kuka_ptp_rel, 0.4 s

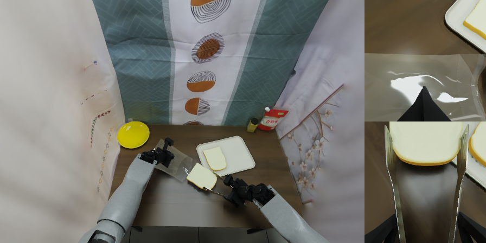R joints 10 -30 24 87 9 -26 35, 401 -177 86, 30 43 -85, 82 -57 0, 68. L joints 11 13 -21 -59 1 21 31, 598 108 84, 46 -51 -73, -62 -77 15, 0. Torso joints -30. Base. Camera 159 59 1003, 59 -1 -81, -1 -100 1

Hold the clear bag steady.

R: PTP_REL {A1 -1.24, A2 0.95, A3 0.82, A4 -0.69, A5 0.45, A6 -0.58, A7 0.24}
R: GRIP(57.5)
